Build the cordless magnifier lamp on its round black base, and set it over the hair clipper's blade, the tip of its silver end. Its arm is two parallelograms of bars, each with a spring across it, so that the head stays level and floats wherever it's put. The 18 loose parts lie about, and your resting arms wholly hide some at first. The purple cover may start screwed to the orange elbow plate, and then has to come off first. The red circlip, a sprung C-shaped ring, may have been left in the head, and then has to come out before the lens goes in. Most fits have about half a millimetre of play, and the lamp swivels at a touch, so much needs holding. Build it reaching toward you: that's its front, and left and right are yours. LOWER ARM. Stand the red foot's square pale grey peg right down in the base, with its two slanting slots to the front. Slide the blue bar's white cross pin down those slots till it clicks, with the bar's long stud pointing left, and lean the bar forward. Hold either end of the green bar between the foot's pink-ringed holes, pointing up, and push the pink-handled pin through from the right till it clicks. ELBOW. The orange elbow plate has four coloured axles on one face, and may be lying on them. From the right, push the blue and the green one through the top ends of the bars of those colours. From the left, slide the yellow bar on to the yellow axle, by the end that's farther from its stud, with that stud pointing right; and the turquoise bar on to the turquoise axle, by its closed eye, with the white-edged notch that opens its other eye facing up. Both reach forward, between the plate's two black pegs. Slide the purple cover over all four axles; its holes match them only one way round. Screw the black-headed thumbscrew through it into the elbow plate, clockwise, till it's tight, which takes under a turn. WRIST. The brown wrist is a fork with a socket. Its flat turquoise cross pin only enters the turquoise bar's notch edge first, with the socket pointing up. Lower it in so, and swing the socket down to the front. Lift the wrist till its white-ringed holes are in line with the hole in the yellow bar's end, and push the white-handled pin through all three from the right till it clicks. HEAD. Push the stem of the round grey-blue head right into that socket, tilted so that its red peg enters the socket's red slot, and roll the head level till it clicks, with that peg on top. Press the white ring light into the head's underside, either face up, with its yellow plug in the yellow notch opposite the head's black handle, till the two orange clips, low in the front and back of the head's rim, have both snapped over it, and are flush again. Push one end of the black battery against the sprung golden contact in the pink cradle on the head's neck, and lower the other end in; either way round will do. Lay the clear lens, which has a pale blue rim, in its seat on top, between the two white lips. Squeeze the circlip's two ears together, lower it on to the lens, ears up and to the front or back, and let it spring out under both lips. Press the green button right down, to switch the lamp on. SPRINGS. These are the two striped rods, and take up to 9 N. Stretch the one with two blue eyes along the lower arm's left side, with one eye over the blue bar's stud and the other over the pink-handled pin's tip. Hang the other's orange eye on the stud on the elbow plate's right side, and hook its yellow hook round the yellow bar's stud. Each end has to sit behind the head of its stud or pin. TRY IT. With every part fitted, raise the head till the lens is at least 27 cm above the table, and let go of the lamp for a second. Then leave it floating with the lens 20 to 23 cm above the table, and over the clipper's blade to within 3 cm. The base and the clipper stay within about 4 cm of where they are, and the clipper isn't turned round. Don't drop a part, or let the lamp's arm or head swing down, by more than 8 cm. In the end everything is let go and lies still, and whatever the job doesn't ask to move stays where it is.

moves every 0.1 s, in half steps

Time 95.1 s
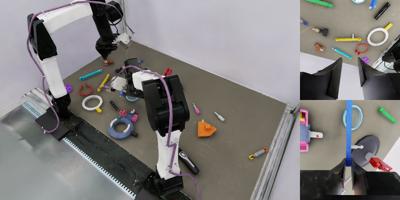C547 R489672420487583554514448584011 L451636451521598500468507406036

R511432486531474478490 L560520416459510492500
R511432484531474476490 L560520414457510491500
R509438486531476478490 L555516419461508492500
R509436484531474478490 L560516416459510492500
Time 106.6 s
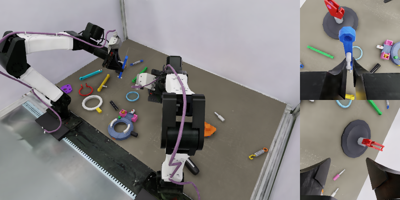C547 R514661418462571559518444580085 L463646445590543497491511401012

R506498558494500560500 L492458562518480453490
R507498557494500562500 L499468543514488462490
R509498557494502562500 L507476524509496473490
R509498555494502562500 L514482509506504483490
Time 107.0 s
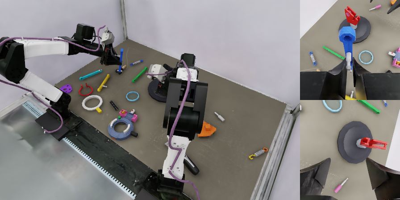C547 R519664425450565558534454582085 L461642450595532507501517401012

R509496555494502562500 L513492498502506490490
R510496553494500562500 L509502496501506494490
R512494551492502562500 L507506497499504496490
R514494552492502562500 L505508497
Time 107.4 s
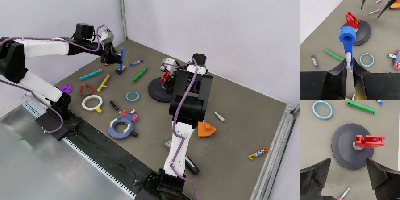C547 R524667434439554557549469582085 L462641450596528506500518402012

R514494550492502562500 L503510496
R515494548492502560500 L502506498
R512494541493500556500 L502504500
R506488532494498548500
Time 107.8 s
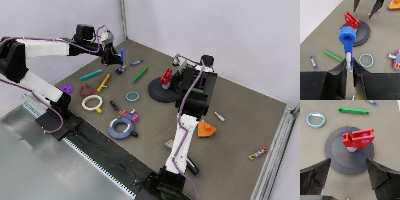C547 R529671442430541558559488580085 L462642450596528505500517402012

R492484527498496540500
R483482523500496533500
R478484520503494525500
R478486520504494521500
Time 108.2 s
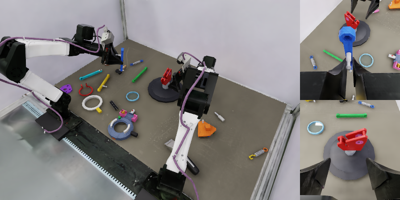C547 R529671445427536559561496579085 L462642450596528505500517402012

R482488519504494519500
R482488519503494517500
R480490518503494517500
R478488516503492515500
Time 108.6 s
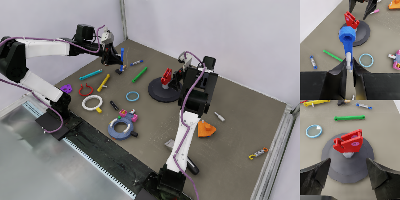C547 R529672448427533560563499578085 L462642450596528505500517402012

R478488510503492513500
R478488506504490509500
R481486502505490507500
R482486500505490507500
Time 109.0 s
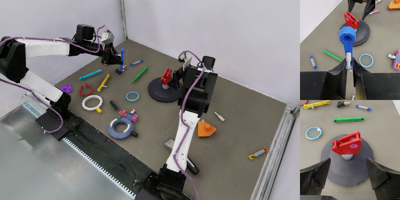C547 R528671449427532560563500577085 L463642450596528504499517402012

R482490498505490507500
R480492496504490509500
R484494497503492507500
R488496500503494505500
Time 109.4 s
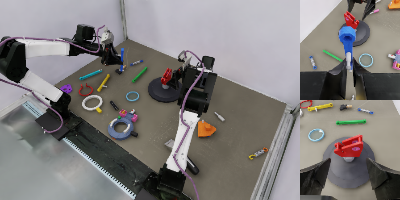C547 R526670449424529558561501579085 L462642450596528504499517401012

R494498499
hold
hold
hold
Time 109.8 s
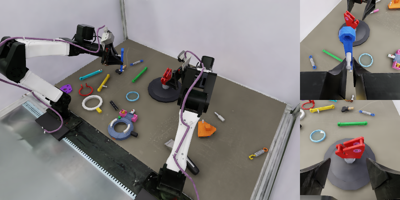C547 R525670449423527557559501580085 L462642450596528504499517401012

hold
hold
R490504508
R481508514
R474510519
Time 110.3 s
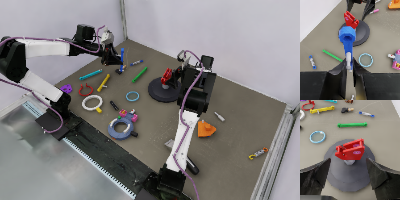C547 R524670450422527557559500581085 L462642450596528504499517401012

R476514518
R484516517
R493516515496504497500
R497516516496506497500
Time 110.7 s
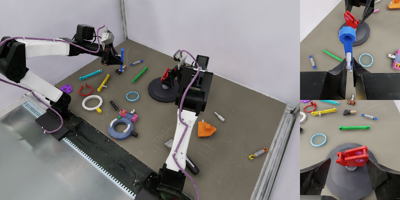C547 R520671451421526555558502582085 L462642450596528504500517401012

R494514517496506497500
R492510519499506496500
R494508519501506496500
R499506516501506494500
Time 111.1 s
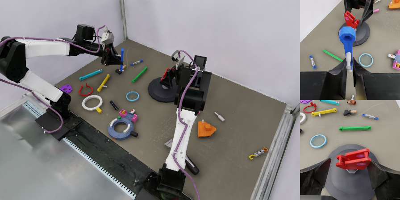C547 R518672452421526555557502582085 L462642450596528505500517401012

R503506513501506496500
R506508509499506496500
R508508510499506496500
R507508507499506496500
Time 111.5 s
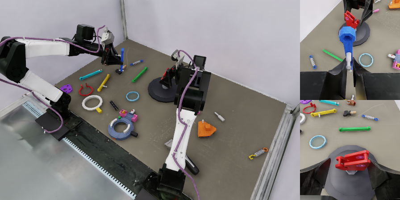C547 R517671453421525555558502582085 L462642450596528505500517401012

R507508507499506496500
R507506507499504496500
R503504505
R502502502
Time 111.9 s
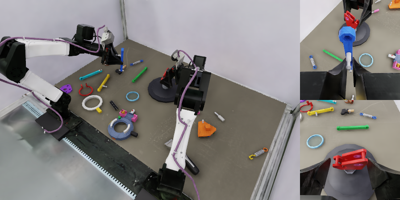C547 R519672454423527557560501580085 L462642450596528505500517401012

R500502500
hold
hold
R498500498500500500460
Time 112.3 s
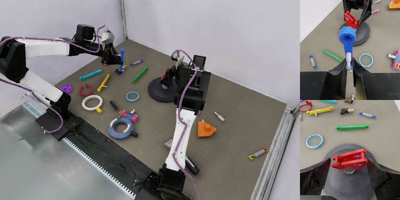C547 R518672454423527557560501580080 L462642450596528505500517401012

R498500498500500500460
R500500498500500500460
R500500498500500500460
R500500498500500500460
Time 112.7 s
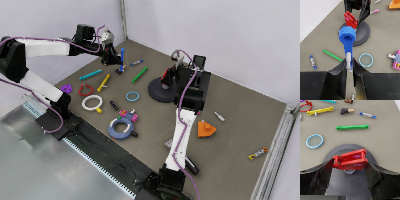C547 R518672454423527557560502580070 L462642450596528505500517401012

R500500498500500500460
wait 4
R500500500500502500490
R500500500500504500490
hold
hold
hold
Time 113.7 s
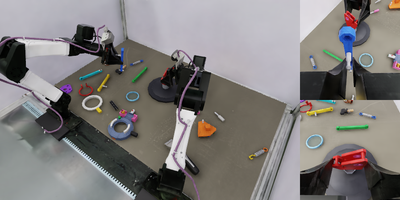C547 R518672454423527558560501580070 L462642450596528505500517401012

hold
hold
hold
hold
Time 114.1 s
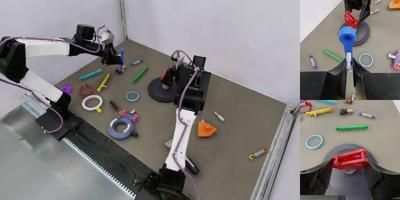C547 R518672454423527558561501579070 L462642450596528505500517401012

L529500489505512495490
L557500481508524491490
L559500481510524492490
L569496483513528488490
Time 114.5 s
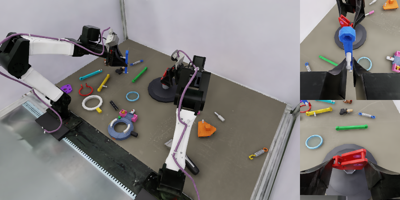C547 R518672454424527558561501579070 L469644448596528497492518402012

L575488485518532481490
L590482479521540478490
L597486473521544476490
L568484479516534481490
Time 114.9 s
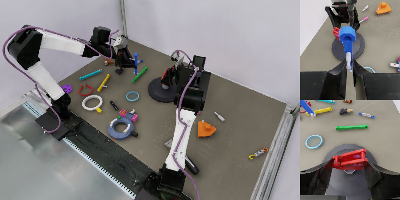C547 R518672454424527559561501579070 L481645445596523483477524406012

L568480477518534479490
L570480475519536477490
L559486479516530481490
L564496474516534483490
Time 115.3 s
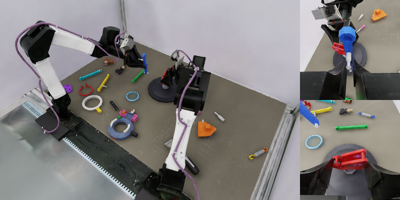C547 R518672454424527559561501579070 L491644443594517470466532412012

L562496474516536483490
L555490479513530484490
L554496476513532486490
L544502476511528488490
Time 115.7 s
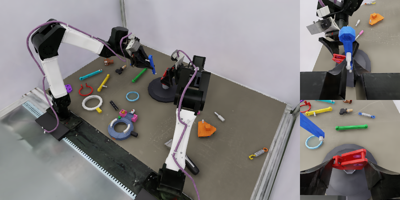C547 R518672454424527559561501579070 L500643442590514459457540419012

L538500481509526487490
L535510480506524491490
L526514483506520493490
L527512487506518493490
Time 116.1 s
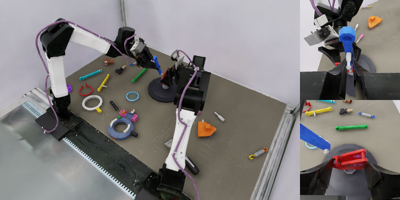C547 R518672454424527559561501579070 L506643440587512452452544424012

L517510487506516493490
L509514494503512495490
L504516499501508496490
L504518503500506498490
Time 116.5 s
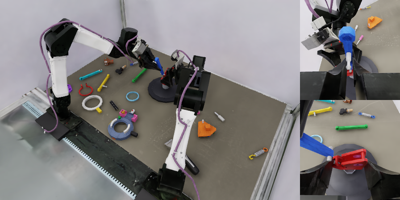C547 R518672454424527559561501579070 L508645440585511449450546426012

L505520507
L504520509
L502518509
L499514506
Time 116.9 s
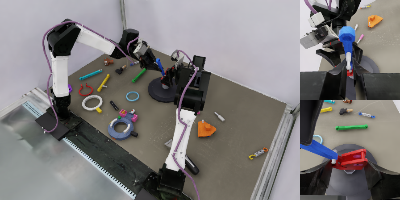C547 R518672454424527559561501579070 L509647441585511449450546427011

L495510503
L495506505
L495508503
L495508503
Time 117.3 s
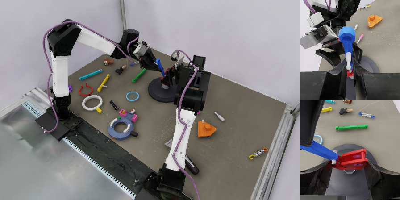C547 R518672454424527559561501579070 L509647441585511448449546427012

L495508503
L498508502
L498506502
L498504502
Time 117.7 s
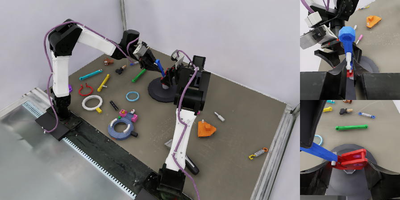C547 R518672454424527559561501579070 L509647441584511447448547428012

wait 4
L502508502
L503512505
L503514505
L501512504
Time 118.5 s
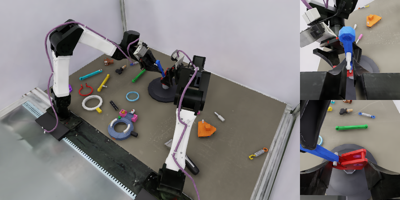C547 R518672454424527559561501579070 L509649441584511447448546428012

L502504502
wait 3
L502500502
hold
L502502502
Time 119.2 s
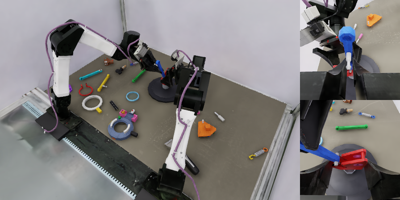C547 R518672454424527559561501579070 L509649441584511447448546428012

L503504505
L503504505
L505506507
L505504507
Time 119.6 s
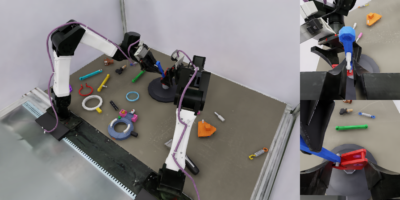C547 R518672454424527559561501579070 L509651442584511447448546428012

L505502507
L505504507
L505506507
L505506507498500498490
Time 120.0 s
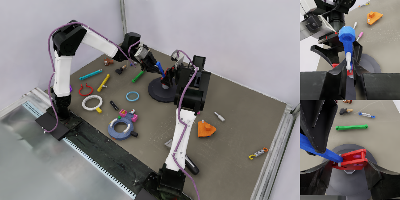C547 R518672454424527559561501579070 L510652443584511447448546428012

L505506505
L503502505
hold
L502496500
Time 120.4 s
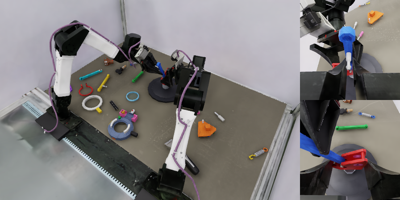C547 R518672454424527559561501579070 L510653443584510447449547428012

L502494500
L502494500
L500496500
L500496500
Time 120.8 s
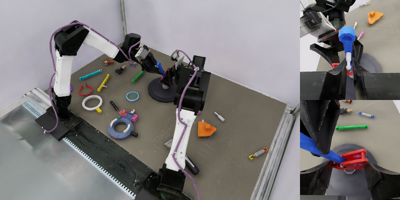C547 R518672454424527559561501579070 L510653443584510447449546428012

hold
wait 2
L502500502
L504504503500498500490
L505508503
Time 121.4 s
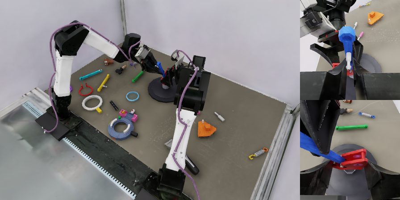C547 R518672454424527559561501579070 L510653443584510447449546427011

L507510506
L507512507
L508514510502496502490
L506518511499494504490
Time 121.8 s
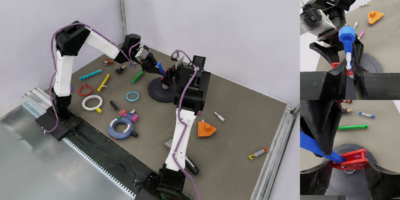C547 R518672454424527559561501579070 L511654444584509447449546427011

L505522513499492506490
L505526517498490508490
L504530519498490510490
L504536521498488512490
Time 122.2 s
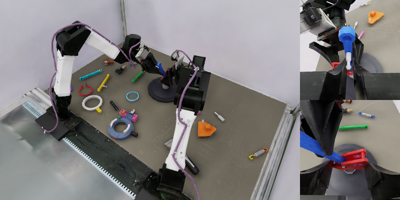C547 R518672454424527559561501579070 L511654444584509447449546427011

L503540523498488512490
L502538519498488512490
L501532515498490512490
L501530515498490512490
L501530515498490512490
L499530514498490512490
L500530512498490512490
